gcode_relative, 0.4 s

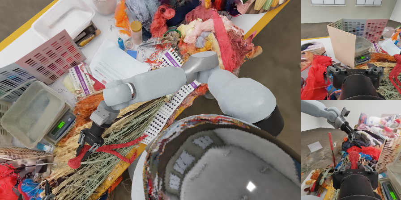R 255 245 248, -16 89 -44, 98 20 5, 23. L 289 433 243, 79 -22 -58, -26 -97 1, 101. Camera 111 18 1020, 16 -15 -98, -68 -73 0

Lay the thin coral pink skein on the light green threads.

T1 G91 G1 X4.4 Y-66.5 Z69.8 A2.7 B0.1 C-0.8 S0.0
